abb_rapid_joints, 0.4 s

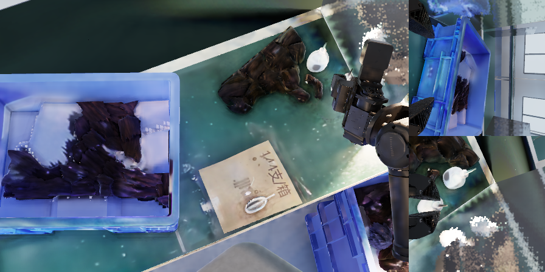R joints -1 -18 -23 -112 -57 65 -47, 464 -476 74, 56 -38 -74, -57 -83 0, 16. L joints 74 6 7 -148 9 -4 -5, 259 232 190, 95 -12 -29, -12 -99 3, 92. Camera 134 2 1101, 30 -12 -95, -38 -93 0
T_ROB_R: MoveAbsJ [-1.1,-17.8,-22.8,-112.5,-57.0,65.1,-47.0], vmax, fine, tool0;
T_ROB_R: g_MoveTo 15.9;
T_ROB_L: MoveAbsJ [74.2,5.9,6.9,-147.7,9.3,-3.6,-4.8], vmax, fine, tool0;
T_ROB_L: g_MoveTo 92.4;

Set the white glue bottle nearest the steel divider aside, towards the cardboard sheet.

T_ROB_R: MoveAbsJ [-1.6,-17.6,-23.5,-113.1,-57.8,66.5,-47.9], vmax, fine, tool0;
T_ROB_R: g_MoveTo 6.3;
